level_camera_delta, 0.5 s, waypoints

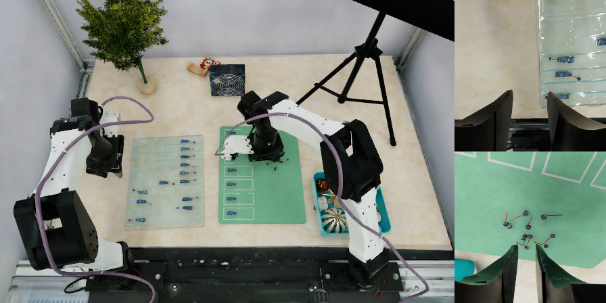R 113 912 491, -3 100 -2, -24 2 97, 18. L -335 847 413, 1 97 24, 100 -1 -1, 40. Camera 959, -2 87 49, 100 2 0

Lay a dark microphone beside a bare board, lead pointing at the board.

R498518502501500502499 L500500500500500500499
